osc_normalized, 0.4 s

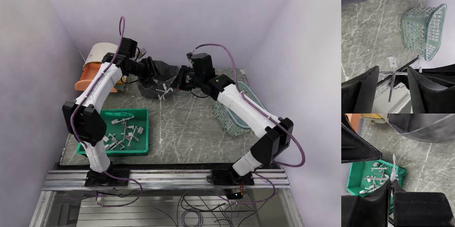R 368 -4 285, 61 59 -52, 28 -78 -56, 5. L 403 65 272, 35 -69 -64, 6 -66 75, 48. Camera -125 37 852, 51 -4 -86, -1 -100 4

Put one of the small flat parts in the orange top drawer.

[0.000, 0.003, 0.003, -0.001, -0.003, -0.002, 1.00, 0.003, -0.036, -0.032, 0.006, 0.012, -0.013, -0.04]
